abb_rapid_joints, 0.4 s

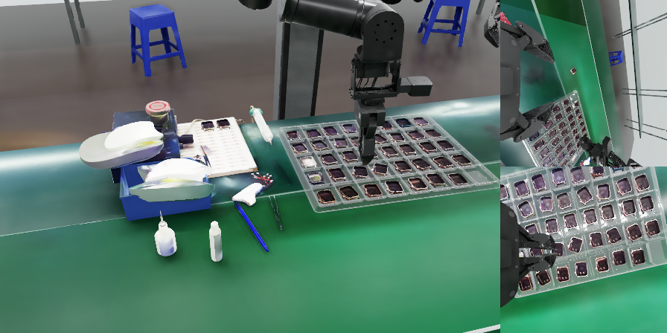R joints -75 -15 96 -87 -66 72 4, 401 -14 48, 5 8 -100, 97 -24 3, 7. L joints 33 9 61 -139 0 45 -76, 267 459 247, 76 -28 -59, -36 -93 -2, 92. Camera 1150 -482 650, -78 18 -60, 22 98 0
T_ROB_R: MoveAbsJ [-74.8,-15.0,95.9,-86.6,-66.0,71.9,3.9], vmax, fine, tool0;
T_ROB_R: g_MoveTo 6.8;
T_ROB_L: MoveAbsJ [32.5,8.7,60.9,-139.3,0.1,44.6,-76.2], vmax, fine, tool0;
T_ROB_L: g_MoveTo 92.4;

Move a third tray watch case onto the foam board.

T_ROB_R: MoveAbsJ [-68.5,-16.7,88.4,-83.5,-81.2,65.6,-16.0], vmax, fine, tool0;
T_ROB_R: g_MoveTo 7.6;
